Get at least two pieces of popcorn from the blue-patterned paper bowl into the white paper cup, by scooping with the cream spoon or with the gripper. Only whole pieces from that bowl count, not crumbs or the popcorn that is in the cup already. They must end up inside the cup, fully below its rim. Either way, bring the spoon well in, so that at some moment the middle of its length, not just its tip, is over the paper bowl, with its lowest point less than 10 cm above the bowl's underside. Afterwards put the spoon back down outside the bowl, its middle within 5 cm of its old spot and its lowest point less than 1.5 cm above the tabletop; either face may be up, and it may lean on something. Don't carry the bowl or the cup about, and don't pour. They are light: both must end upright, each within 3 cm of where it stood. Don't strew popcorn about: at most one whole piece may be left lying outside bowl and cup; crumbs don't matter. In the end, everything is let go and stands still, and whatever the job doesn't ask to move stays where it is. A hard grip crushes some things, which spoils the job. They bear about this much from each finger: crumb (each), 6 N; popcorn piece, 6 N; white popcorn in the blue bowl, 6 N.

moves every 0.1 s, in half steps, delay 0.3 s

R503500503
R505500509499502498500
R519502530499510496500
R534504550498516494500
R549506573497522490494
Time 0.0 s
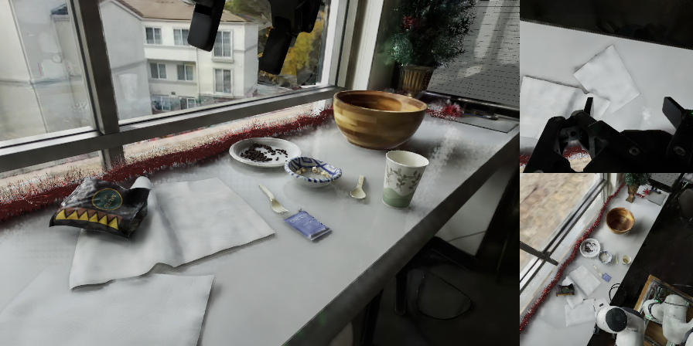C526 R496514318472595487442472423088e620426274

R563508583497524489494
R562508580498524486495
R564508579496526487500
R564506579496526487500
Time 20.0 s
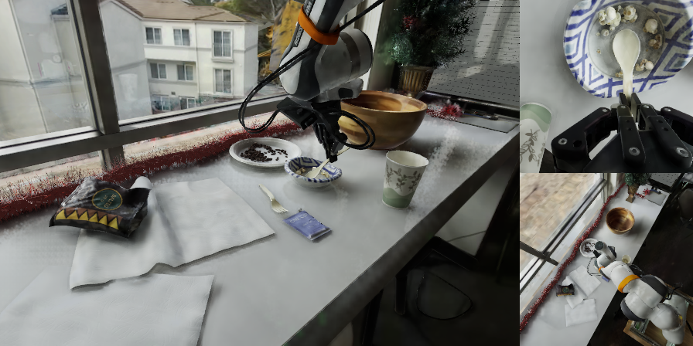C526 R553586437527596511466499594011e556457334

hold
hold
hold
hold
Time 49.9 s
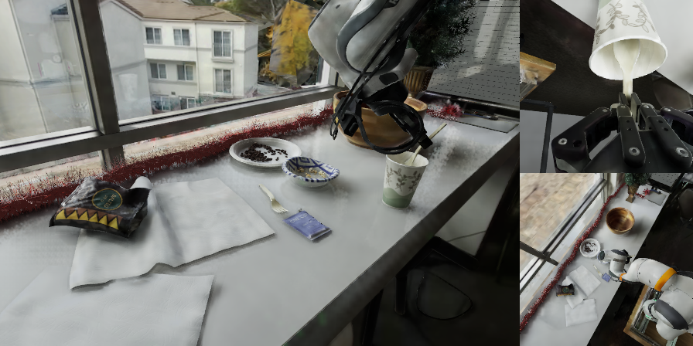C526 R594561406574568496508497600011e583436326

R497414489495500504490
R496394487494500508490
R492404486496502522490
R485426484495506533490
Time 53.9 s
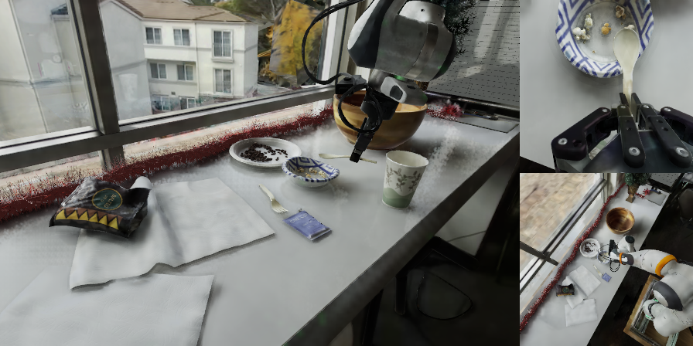C526 R564581429480597509539500592011e591441337

hold
hold
hold
hold
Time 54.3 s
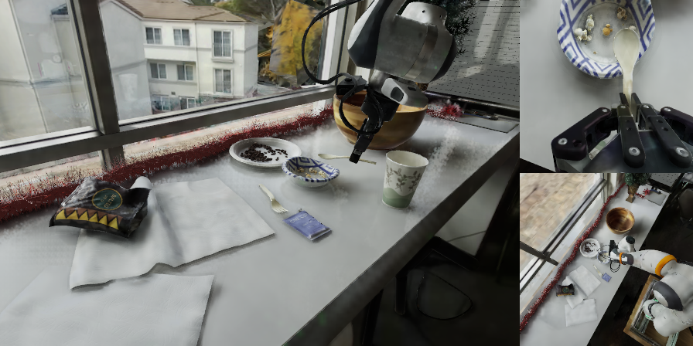C526 R564582429479597510539499592011e591441337

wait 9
R499496498499500496490
R499496496497500490490
R498494492492500480490
R497492489489502470490
R492490488484502461490
R491488490480502456490
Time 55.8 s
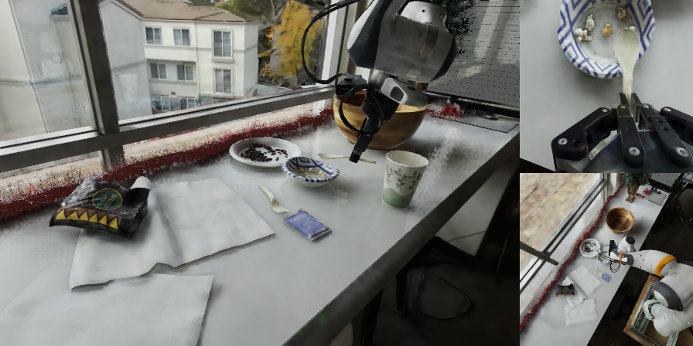C526 R564581429481598510538498592011e589441336

R490488495479502452490
R494490502480502448490
R494498508481502445490
R496506514483502444490
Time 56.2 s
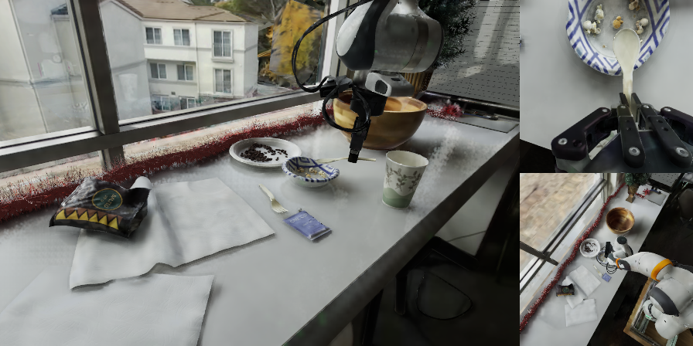C526 R562580425496600502538499593011e584441334

R496514520486502448490
R497518524487502450490
R500522527492502459490
R503522530496502466490
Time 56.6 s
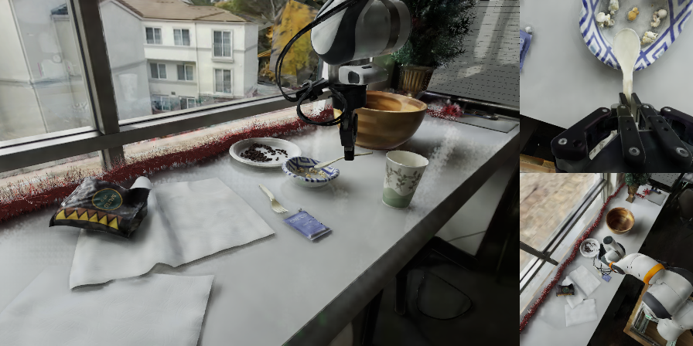C526 R558578421518598491538501593011e577444334

R509522531499500475490
R513518529501500481490
R514516527502500487490
R514514525505500490490
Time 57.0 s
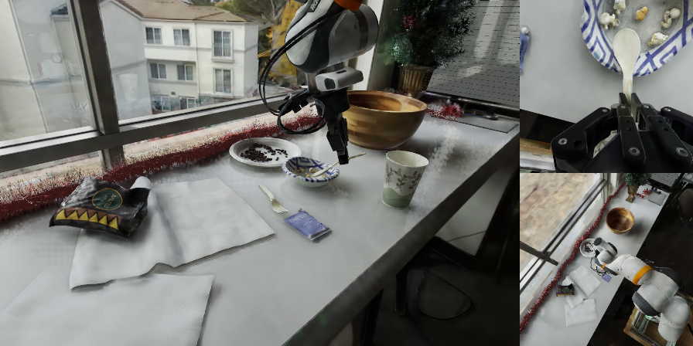C526 R556580421532594485538501592011e570450338

R511512522506500494490
R507512523507500496490
R503512524508500498490
R503512522506500498490
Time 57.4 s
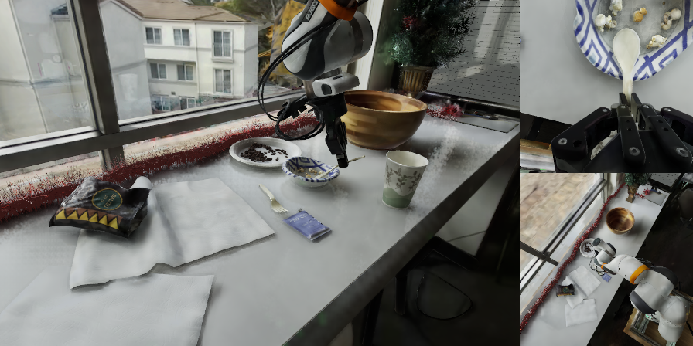C526 R557583422534593485538501592011e568452339

R498512521
R496512520
R489512520
R484512522
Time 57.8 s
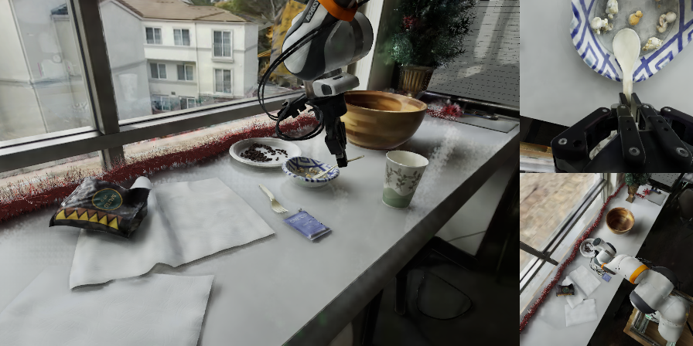C526 R556583423533593486538500592011e568453339

R480512523506500498490
R476514524
R476514524504502501490
R476514524
R476514524504502501490
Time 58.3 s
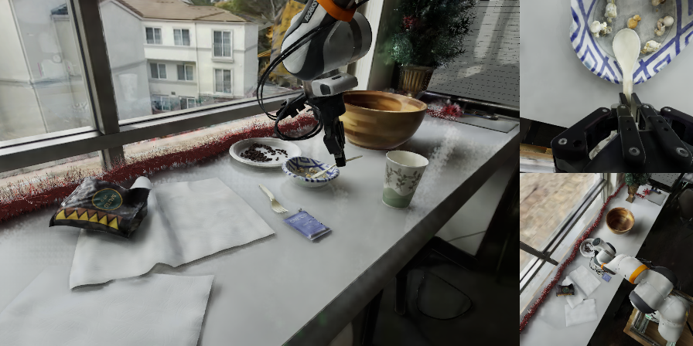C526 R555583424533594487538500593011e568453340

R478514523
R482514522
R485514519
R487514519
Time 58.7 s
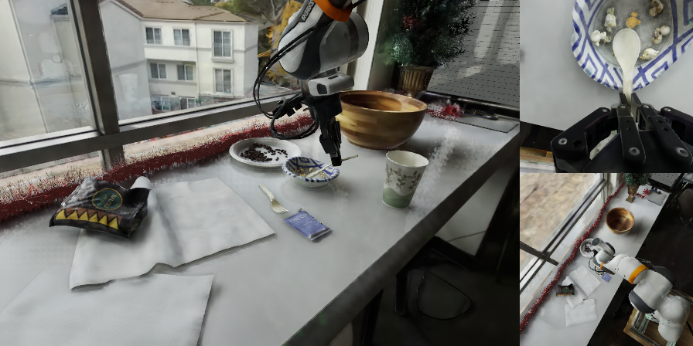C526 R553583425531594488538500592011e567454340

R489514518
R491514517
R490512516
R492512515
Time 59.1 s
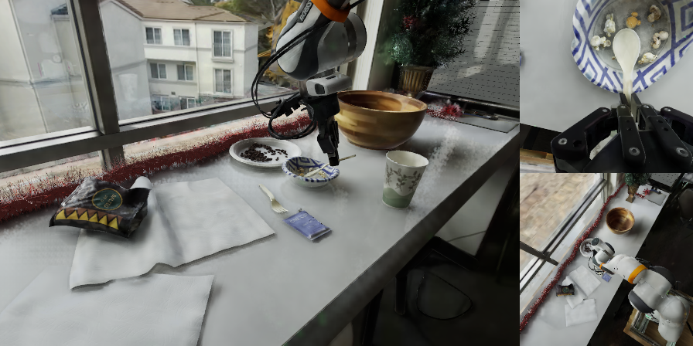C526 R552583426531594488538499593011e567454340

R493512512
R495508510
R497504505
hold
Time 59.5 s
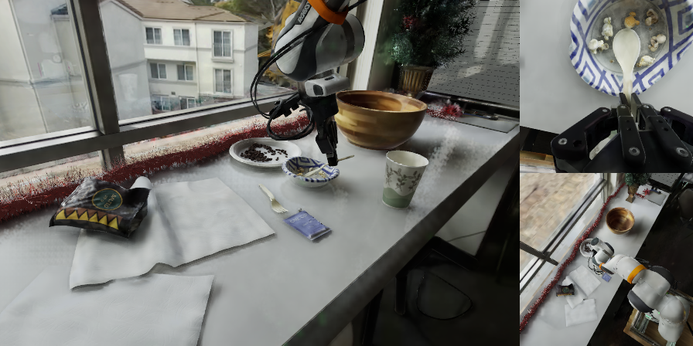C526 R551584427531594488538499592011e567455341

hold
R503498497
R503498497
R504498499
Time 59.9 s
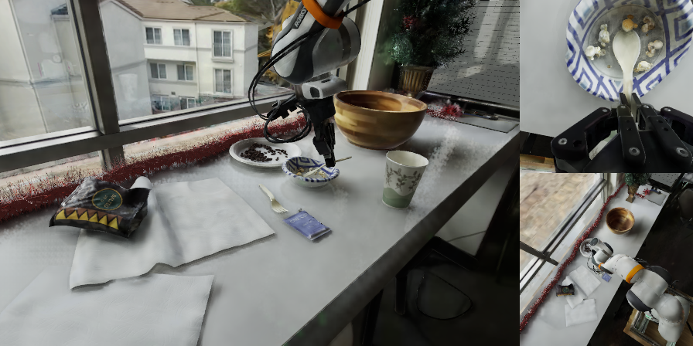C526 R550585428531594489538498592011e566457342

R504498499
R503498497
R503498497
R503498497
R501498496
R501500496
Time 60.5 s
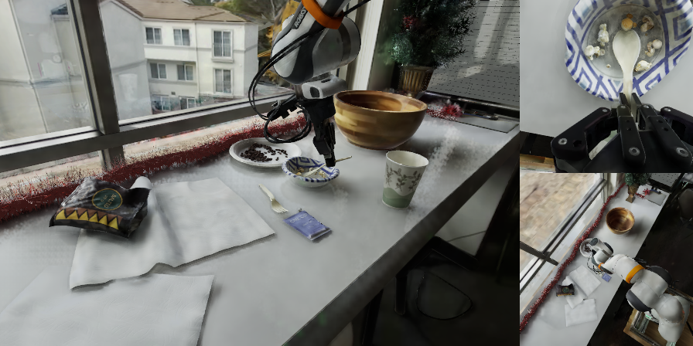C526 R551585428532594489539498592011e566457341

R501500496
R501500496
R503500497
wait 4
R499500498501500504490
R499502498
R498504499502498508490
R496506501505498511490
R494508502506498513490
R492510502506498513490
R489510503506498513490
R485510505506498513490
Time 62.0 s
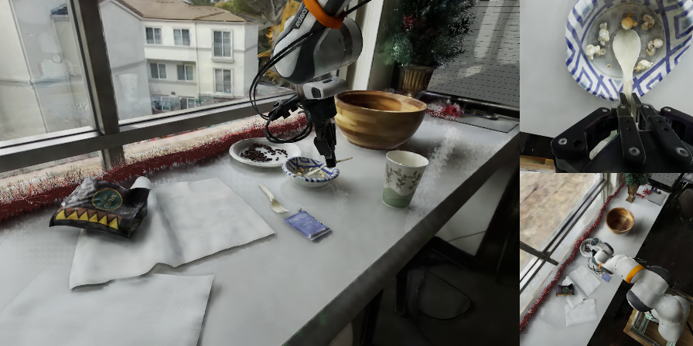C526 R551586428530595489539498592011e566456341

R483508507505498511490
R481508508505498511490
R481506508504498513490
R481506506504496513490
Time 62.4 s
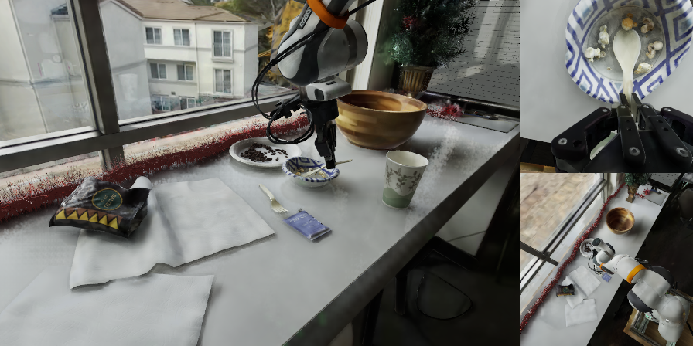C526 R550587428527596491540498592011e566455341

R483506505505496517490
R483508505508498519490
R485506505509498522490
R486504502509498524490
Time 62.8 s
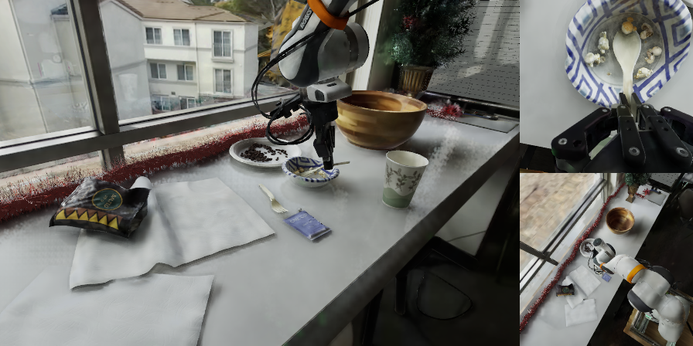C526 R549588429523597493539498592011e567455341

R486502502510498526490
R487498500510498526490
R485494500510498526490
R485492500510498526490
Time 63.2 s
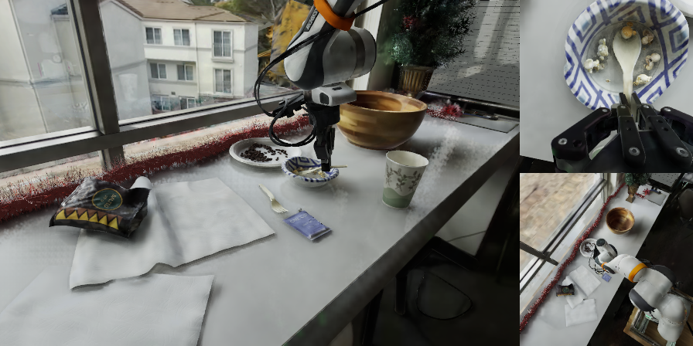C526 R548589430515599496540498592011e569454341

R486490502512498526490
R486488502512498526490
R486488502511496524490
R484486503511496522490
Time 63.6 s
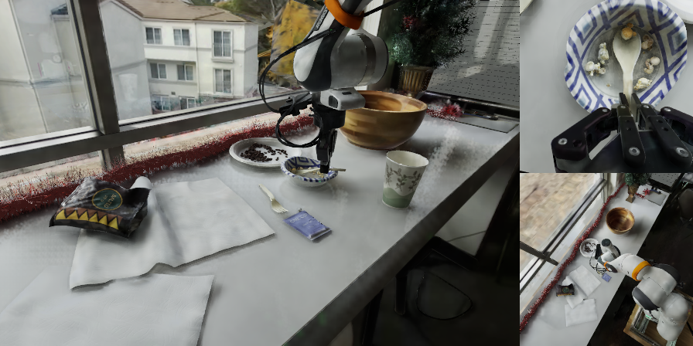C526 R547591430504600500540498592011e572452342

R486484502510498520490
R486482502510498520490
R490480501511498522490
R492478502511498524490
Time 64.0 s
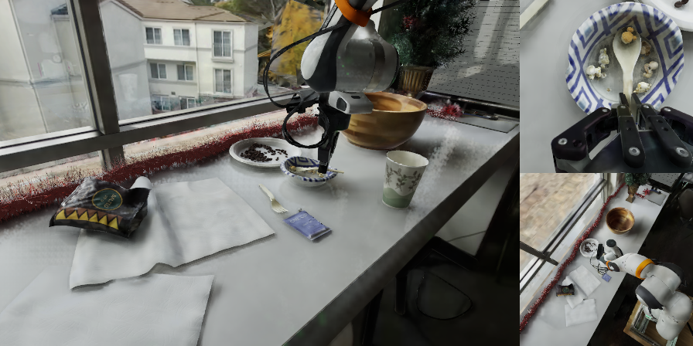C526 R546591431493600505540498592011e576450342

R498476501511498524490
R502472499511498522490
R503468497511498522490
R503464497510498520490
